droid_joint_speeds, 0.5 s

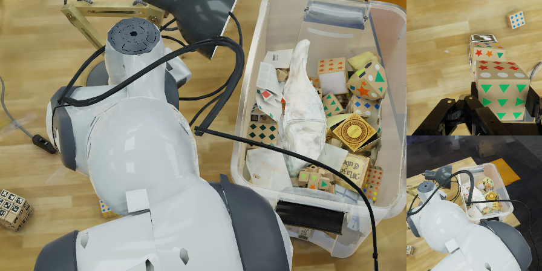R joints 1 15 -13 -126 9 147 12, 571 -118 207, 11 1 -99, 52 85 7, 57. Camera 1 22 1237, 44 -21 -87, -42 -91 0

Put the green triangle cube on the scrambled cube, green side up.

[-0.01, 0.02, 0.01, -0.03, 0.04, 0.04, -0.05, 0.81]
